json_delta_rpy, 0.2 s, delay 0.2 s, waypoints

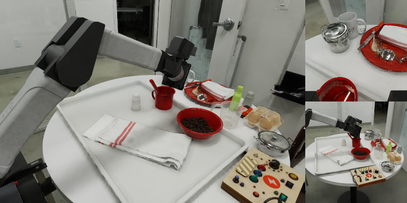R 638 41 127, 78 42 -47, 41 -90 -14, 31. Camera 83 -366 449, 63 59 -50, 70 -71 4

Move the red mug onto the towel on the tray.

{"arm": {"position": {"x": 21.3, "y": 15.5, "z": -36.0}, "rotation": {"roll": 0.0, "pitch": 1.4, "yaw": -0.2}, "grip": 0.43}}
